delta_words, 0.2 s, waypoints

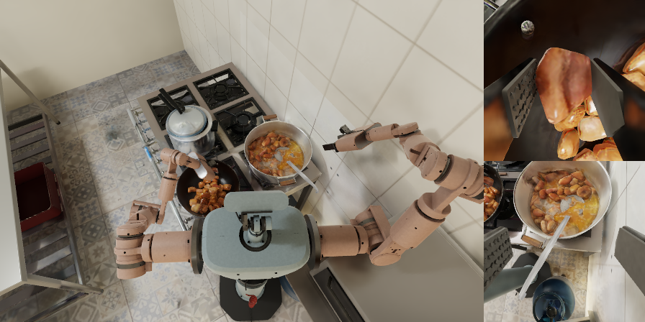R 367 925 629, -39 83 41, 81 10 58, 82. L -178 1279 690, 31 90 30, 54 9 -84, 39. Camera 1391, -1 86 51, 100 2 0

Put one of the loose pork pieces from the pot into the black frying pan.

R near 1 tipaway 0 L left 6 down 22 near 4 tipnear 1 close 5
